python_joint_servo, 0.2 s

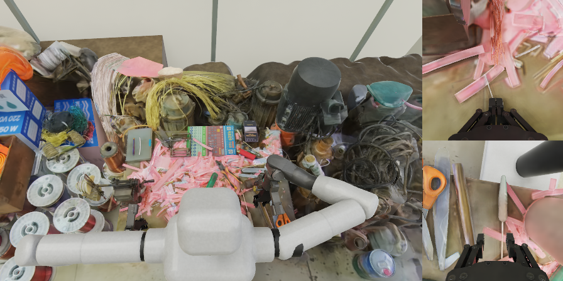R joints 102 68 -123 -119 -13 -54 63, 222 -250 122, -29 11 -95, -18 97 17, 32. L joints -36 92 120 -127 -66 -25 38, 192 326 6, 63 -5 -78, -7 -100 1, 1. Camera -123 18 1292, 52 -3 -86, -3 -100 2
right.servo_j([1.778, 1.186, -2.153, -2.076, -0.221, -0.945, 1.091])
right.gripper.move(0.032)
left.servo_j([-0.629, 1.614, 2.102, -2.223, -1.150, -0.439, 0.660])
left.gripper.move(0.001)

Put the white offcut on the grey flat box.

right.gripper.move(0.033)
left.servo_j([-0.652, 1.669, 2.071, -2.303, -1.162, -0.367, 0.668])
left.gripper.move(0.000)
